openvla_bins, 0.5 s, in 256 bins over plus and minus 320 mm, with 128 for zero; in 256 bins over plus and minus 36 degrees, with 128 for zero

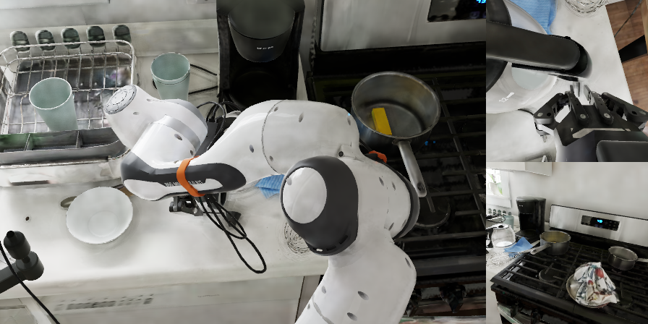R -95 93 1350, 35 59 73, -17 80 -57, 31. Camera 1183, 0 -58 -82

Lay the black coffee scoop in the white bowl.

128 128 128 128 129 128 87
